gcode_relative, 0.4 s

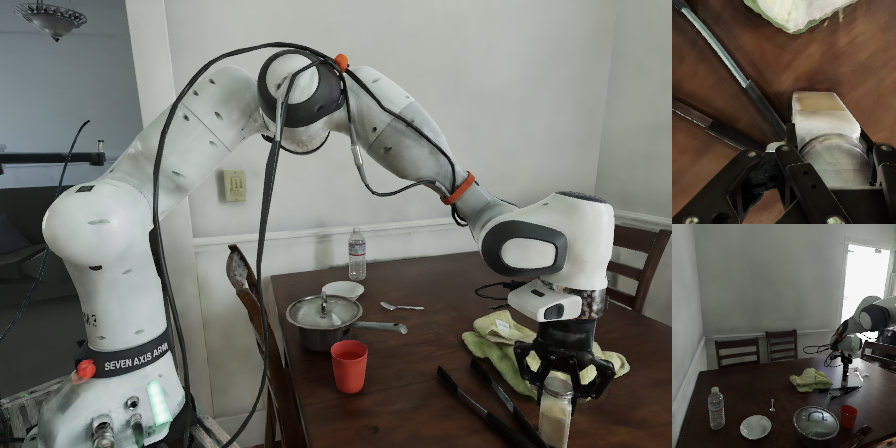R 479 -501 69, 0 1 -100, 25 -97 -1, 43. Camera -137 -623 498, 68 70 -22, 71 -71 -3

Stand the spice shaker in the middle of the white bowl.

G91 G1 X8.4 Y32.4 Z53.3 A-0.1 B0.0 C2.4 S3.4
